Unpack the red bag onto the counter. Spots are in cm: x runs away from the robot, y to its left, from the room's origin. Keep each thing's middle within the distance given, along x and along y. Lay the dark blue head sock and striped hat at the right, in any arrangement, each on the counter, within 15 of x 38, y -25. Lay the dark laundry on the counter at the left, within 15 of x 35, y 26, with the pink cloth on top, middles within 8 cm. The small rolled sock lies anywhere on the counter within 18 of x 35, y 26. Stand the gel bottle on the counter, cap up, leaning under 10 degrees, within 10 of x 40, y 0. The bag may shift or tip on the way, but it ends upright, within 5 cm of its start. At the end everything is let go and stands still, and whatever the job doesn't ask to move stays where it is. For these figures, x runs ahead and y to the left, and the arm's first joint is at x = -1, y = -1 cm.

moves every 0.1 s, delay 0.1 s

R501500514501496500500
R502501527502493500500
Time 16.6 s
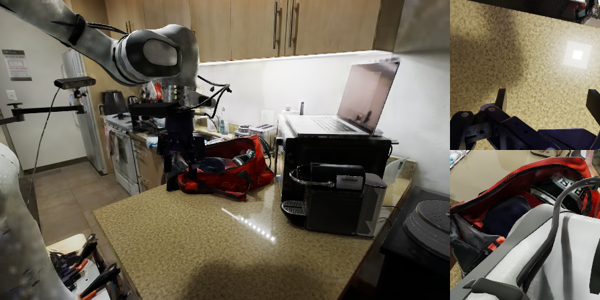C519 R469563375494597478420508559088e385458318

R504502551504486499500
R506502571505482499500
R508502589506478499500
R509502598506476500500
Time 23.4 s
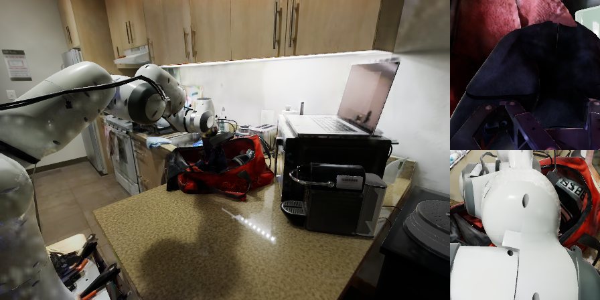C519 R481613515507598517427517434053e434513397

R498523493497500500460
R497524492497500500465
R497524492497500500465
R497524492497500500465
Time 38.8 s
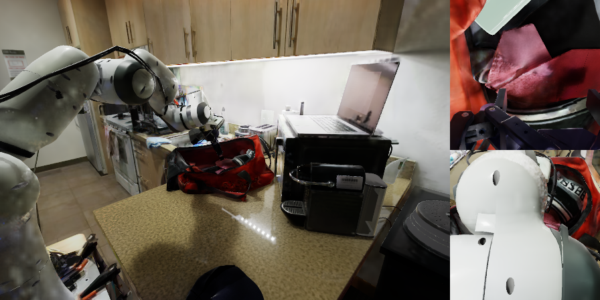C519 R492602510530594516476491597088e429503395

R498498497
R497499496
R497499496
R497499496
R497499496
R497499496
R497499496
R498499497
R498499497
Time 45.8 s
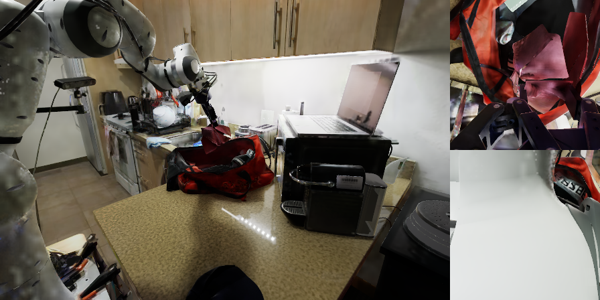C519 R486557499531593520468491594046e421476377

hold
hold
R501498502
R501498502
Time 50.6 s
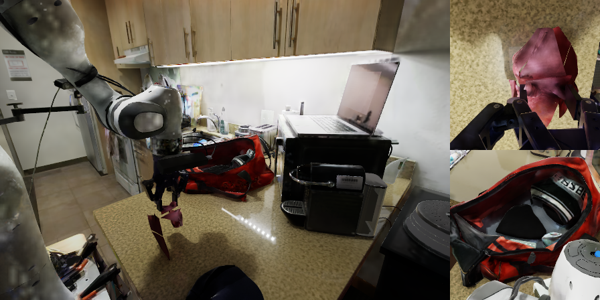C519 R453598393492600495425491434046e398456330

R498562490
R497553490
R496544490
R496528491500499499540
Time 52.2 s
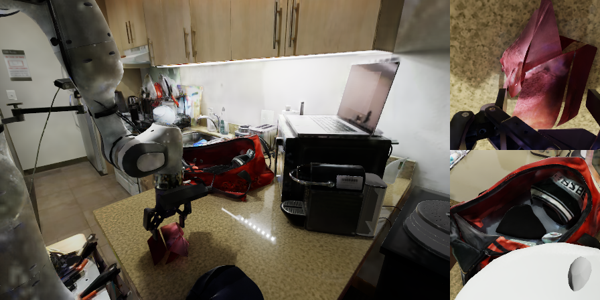C519 R452620390493600494426491433088e413460347

R500496500
R500496500
R500496500
R500496500
R499497499
R499498499
R499499499
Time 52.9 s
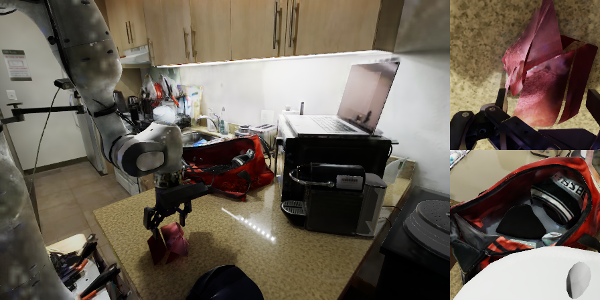C519 R453619391494600495426492433088e412460347

hold
hold
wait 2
R499489502
R498476506
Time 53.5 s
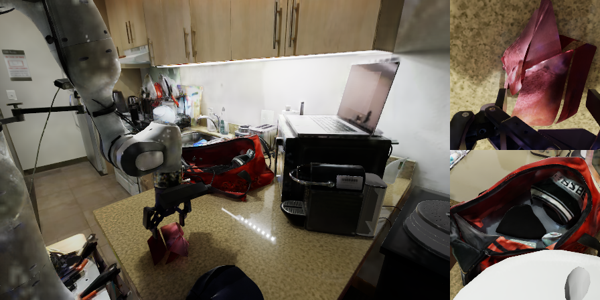C519 R452619391494600495426492433088e411459345

R498455515499499500500
R499438524
R503435545499497496500
R508439563499496494500
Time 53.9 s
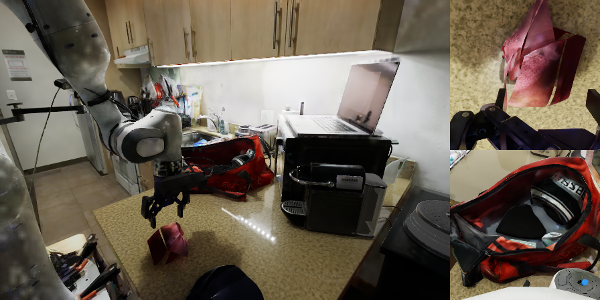C519 R451608394492600494427490432088e406457339

R513456578498495493484
R518474586496494493484
R522488590495494493476
R526499594494494494490
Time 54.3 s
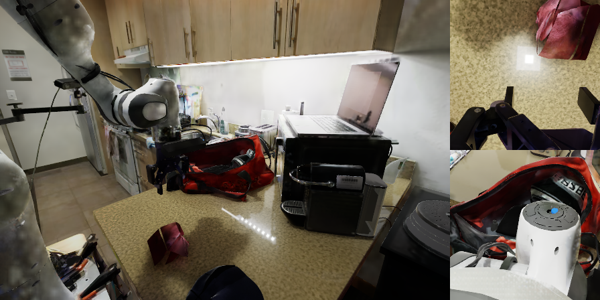C519 R452591414499600496431497428073e400457336

R528506597494495494483
R529510600494495495491
R528511601494495494483
R527511602494495494491
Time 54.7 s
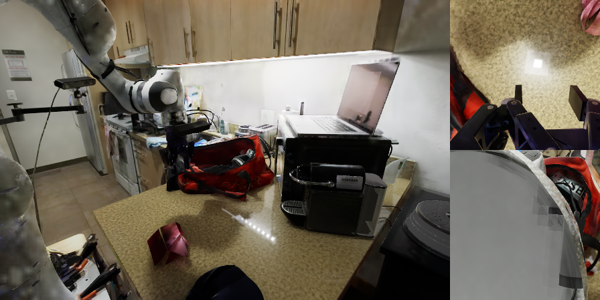C519 R457585438505600495437499423055e407460350

R525513600494495494485
R524516597495495494493
R522522591496497495493
R521527587496499496500
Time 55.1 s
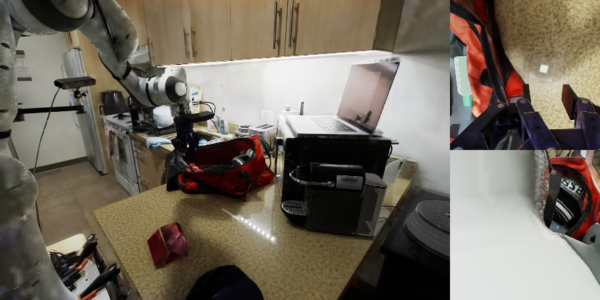C519 R461583464510599493443500418040e414468367

R519532583496501497500
R518536582497501497500
R517543580497501497500
R516548578497501496500
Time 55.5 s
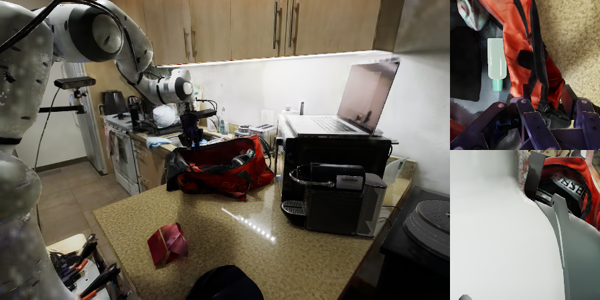C519 R463585484511599492445500417040e419480382

R515558562498502496500
R514567547498503497500
R514564529498503497500
R514555517498503497500
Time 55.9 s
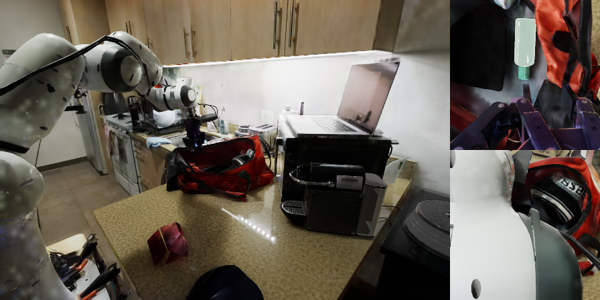C519 R463595500512599492446499416040e421496394

R513539511499503497500
R511527508499503497500
R510521507500503497500
R510520506500503497500
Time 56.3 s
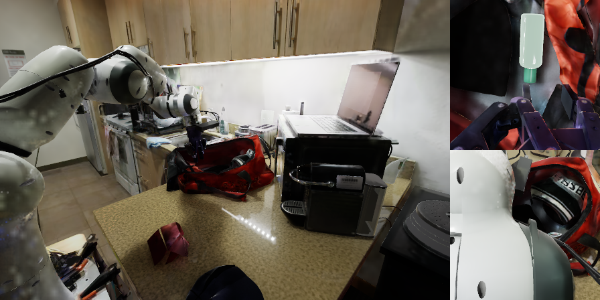C519 R464602502512599491446498416040e423503398

R509521505499503497500
R509522504499503497500
R507522504499503498500
R504521503
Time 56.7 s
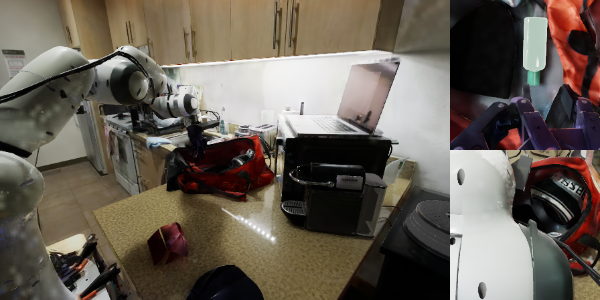C519 R466602502514599491445500417040e423504398

R502516503
R500510502
R499502501
R499497500
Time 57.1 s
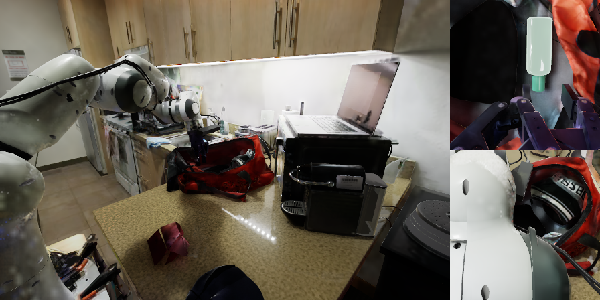C519 R467608503514598490444500417040e424508400

R499495498
R499496497
R499497496
R498498496
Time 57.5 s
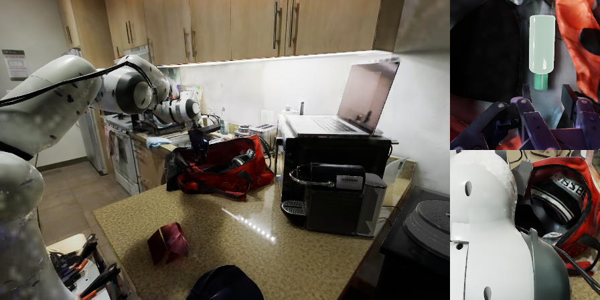C519 R467607504514599491443500418040e424509400

R498498496
R498498497
R499498497
R499498497
R499498497
R499499497
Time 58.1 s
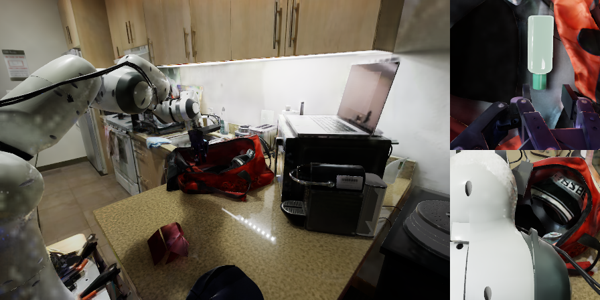C519 R467607504514599490443500418040e424509400

R499500497
R499500497
R499501498
hold
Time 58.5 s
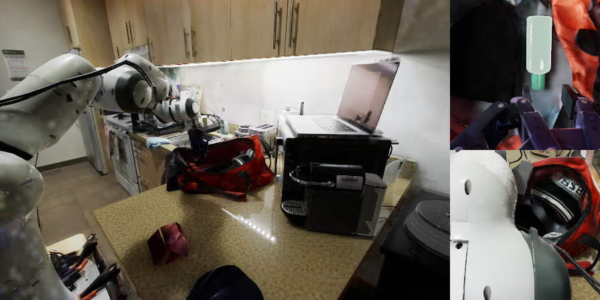C519 R467607503514599490443499418040e424508400

hold
hold
hold
R501500501
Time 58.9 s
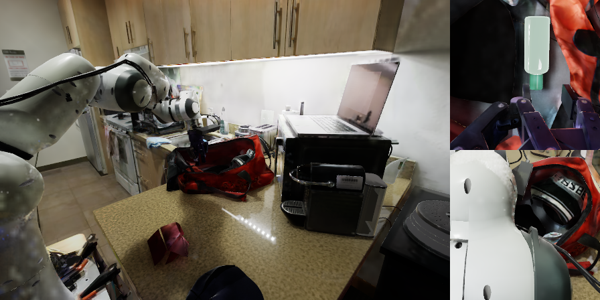C519 R466607503514598489444499417040e424508400

R496509506501499499500
R490518511501498499500
R490532511
R493544510
R500546508
R505543507
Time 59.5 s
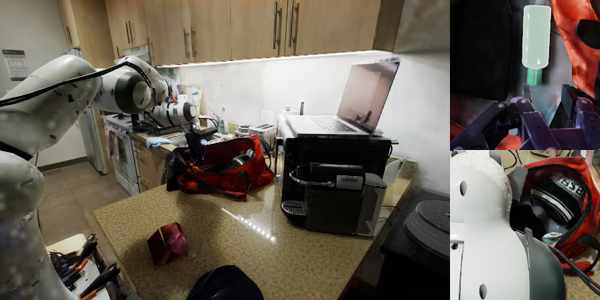C519 R463613503514598489446499416040e423509401

R507535506
R508528507
R509524507
R509523508
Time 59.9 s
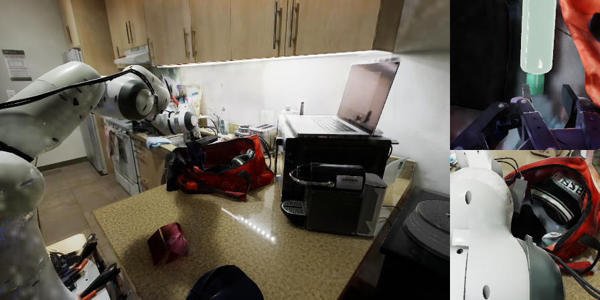C519 R463622503514598489446498416040e424513402

R509523508
R509523508
R507519507
R506515506
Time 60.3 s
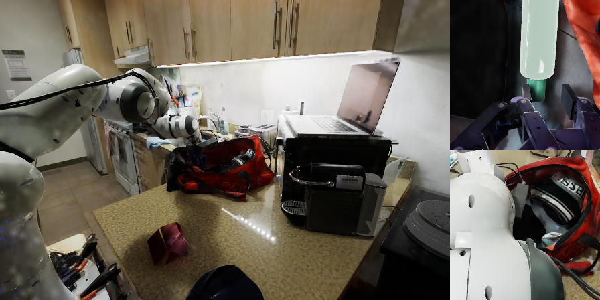C519 R464626502514598489446498416040e424515402

R506511506
R506509506
R506509506
R505509506
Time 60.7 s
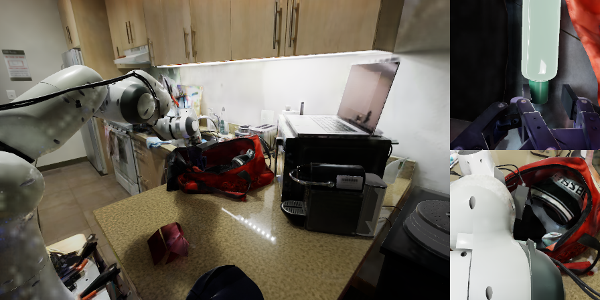C519 R464627502514598489446498416040e424516403

R505508505501501499460
R503507505500501499460
R503503505500501500461
R502501505500500500477
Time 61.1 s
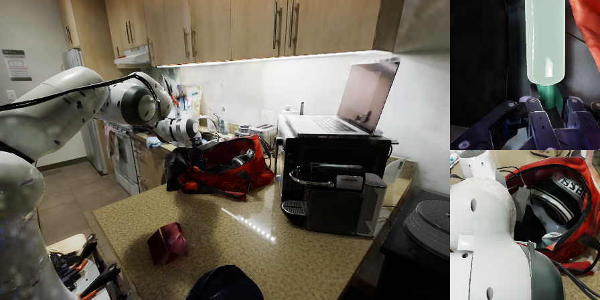C519 R465629502514598490445500416023e425517403

R500501502500500500477
R499500500499500500477
R498500499
R498500499
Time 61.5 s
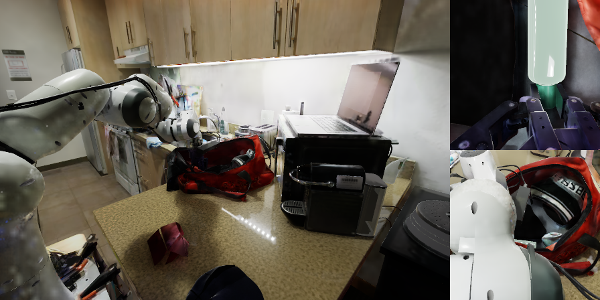C519 R466629504515598491445500417023e425519403

R498500499
R498500499
R496488500
R495477501
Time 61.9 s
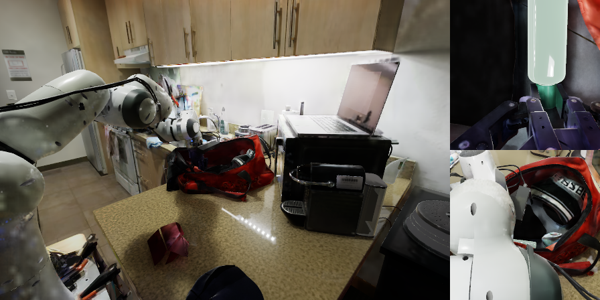C519 R466629504515598490445500417023e424519403

R493459502
R492443502
R492430498
R492423492
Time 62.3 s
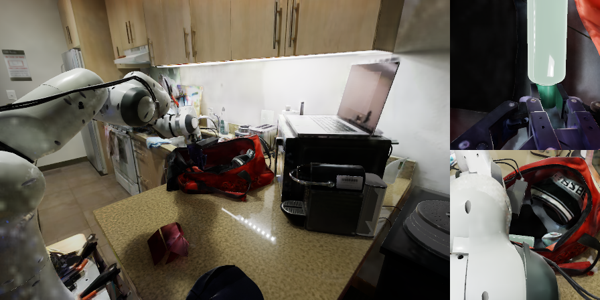C519 R465622506516598490445500416023e423517403

R492419482
R491418473
R490426468499500503490
R489433464499499504490
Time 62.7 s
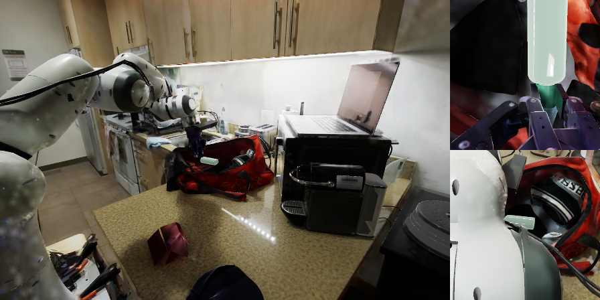C519 R465601506518598490444502417023e422506400

R489450467499499504490
R489464470500499505490
R489479476500498505490
R489489480500498505490
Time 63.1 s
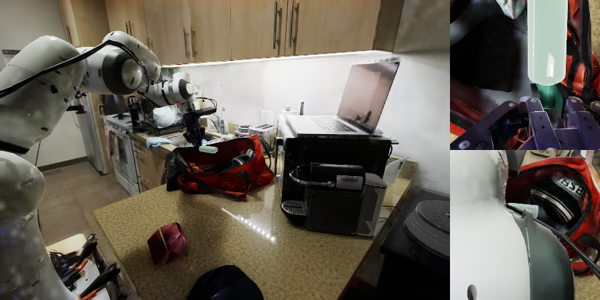C519 R465586501519598490444502417023e420496395

R489494484500498505490
R490495486500498505490
R490494488500498505490
R491492489501498505490
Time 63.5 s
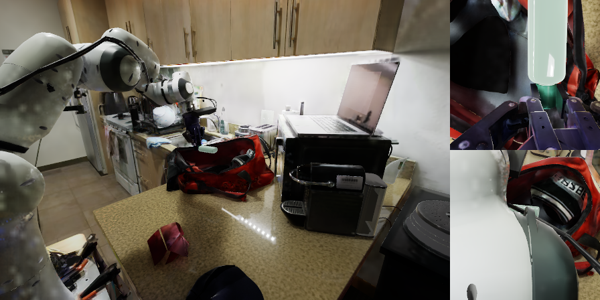C519 R465586499518598489444501417023e420494394

R492493489501499504490
R493495488
R494501489
R495507492
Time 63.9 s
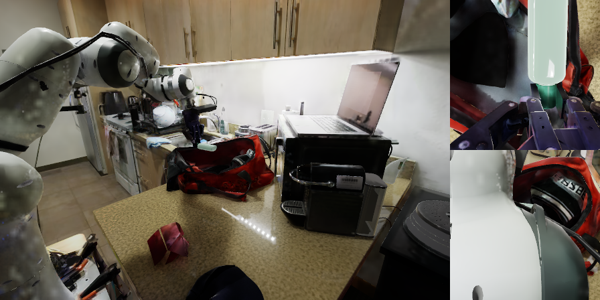C519 R464582498515599491445501417023e421491391

R496510496
R499509499
R501506502
R502502503
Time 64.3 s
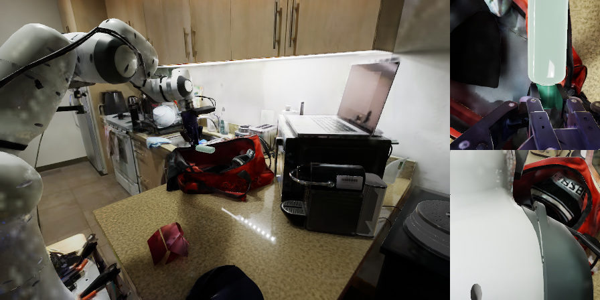C519 R462584496514599490445499416023e421489390

R503500504
R503500504
R503500504
R503500504
R502500504
R502500504
R502501503
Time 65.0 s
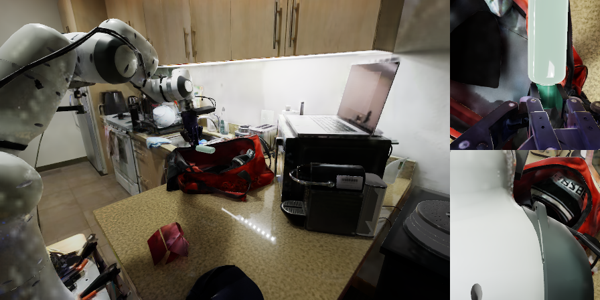C519 R462584496514599491445500416023e421489390

R501502502
R501502501
R501502501
hold
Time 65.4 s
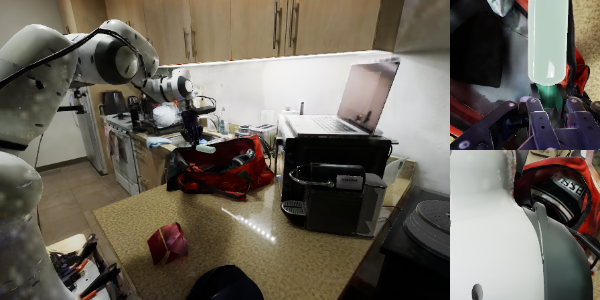C519 R462584497514599491445500416023e421490390

hold
R499499498
R500498484502501504490
R500497471506501509490
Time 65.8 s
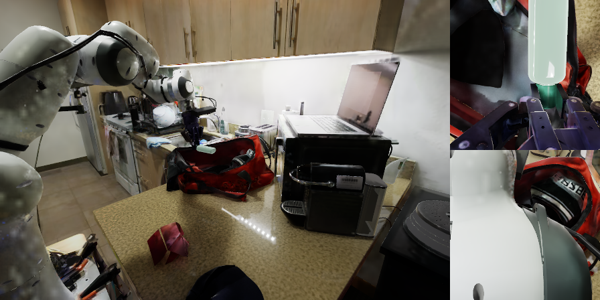C519 R463584497514599491445500416023e421490390

R501496447513502518490
R501492425518502524490
R501488403522503528490
R498486389523503529490
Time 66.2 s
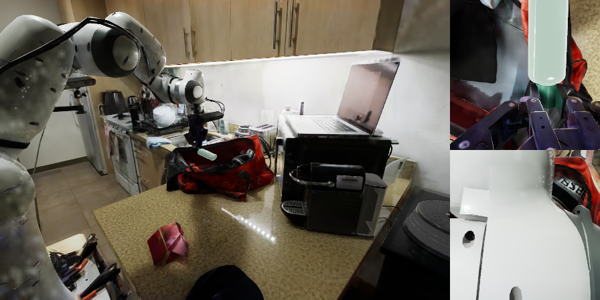C519 R465586490493600503442499419023e426484382

R498490384523503529490
R498496385523503528490
R502504391522500527490
R504510396521497528490
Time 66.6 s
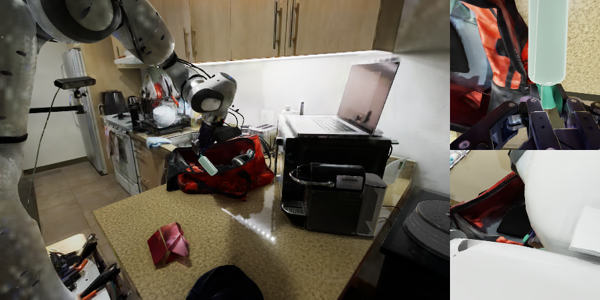C519 R470582461460587528440498420023e431471360

R508514403521495530490
R514516409522494531490
R520520415522494532490
R525524420523494533490
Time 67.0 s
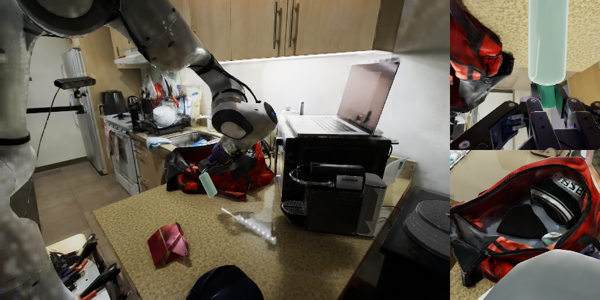C519 R475585430434563541445497416023e440472348

R526525433522494532490
R526526441521493530490
R520530457515494522490
R514533469510494514490
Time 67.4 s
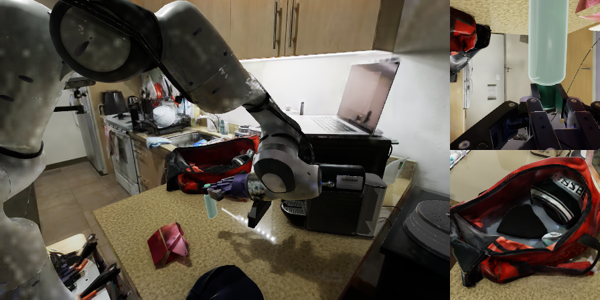C519 R483590407418529549449499414023e459488340

R506533484505495506490
R499530492502495502490e517531492
R496522496500495499490e509518492
R495515497500496499490
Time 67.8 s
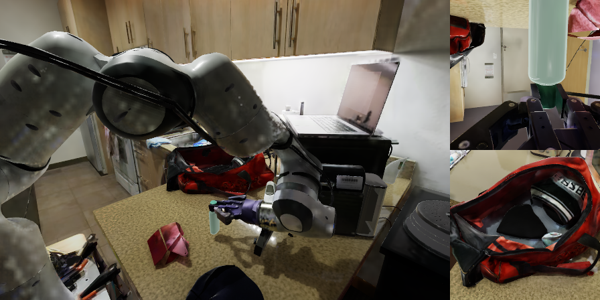C519 R486601402414517548451499413023e470504337

R497511498
R498511497
R497509497
R496507498
